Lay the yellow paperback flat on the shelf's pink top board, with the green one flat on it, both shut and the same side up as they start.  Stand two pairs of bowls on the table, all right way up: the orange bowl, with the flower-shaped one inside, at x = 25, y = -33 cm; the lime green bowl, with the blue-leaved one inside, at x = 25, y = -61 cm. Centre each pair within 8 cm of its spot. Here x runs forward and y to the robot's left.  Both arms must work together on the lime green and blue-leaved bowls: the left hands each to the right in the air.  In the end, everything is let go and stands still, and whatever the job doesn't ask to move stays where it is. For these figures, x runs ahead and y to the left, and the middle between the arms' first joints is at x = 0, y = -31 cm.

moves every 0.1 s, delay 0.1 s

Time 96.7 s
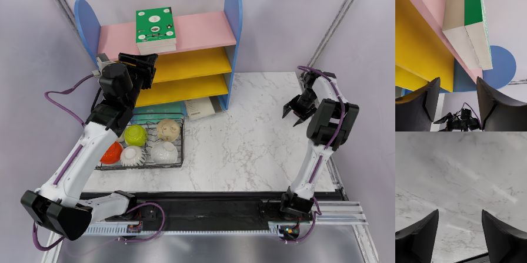C560 R609703378502600500559499419059 L463613380511511599539408506055

L499532487493520529517
L499533486493520529508
L498534486493520528500
L498534485493520528500
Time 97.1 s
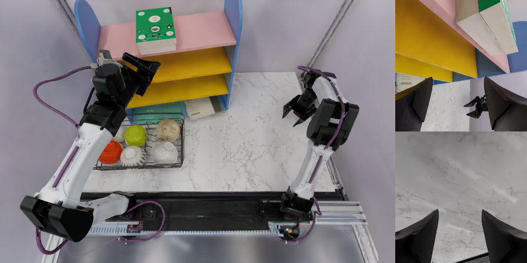C560 R609703378502600500559499419059 L461620378522521595560420503073

L496533485493521527500
L495532485493521527500
L495530486493522526500
L495529487494522526500
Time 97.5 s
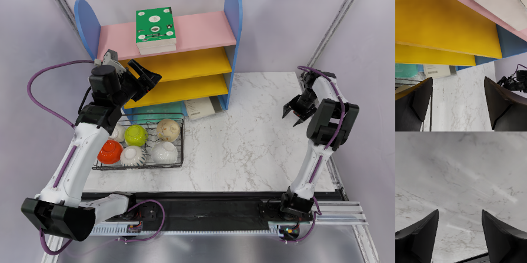C560 R609703378502600500559499419059 L459629374531533589577436496073

L494527489494522525500
L493527490494522525500
L492527490493523524500
L492527489493523524500
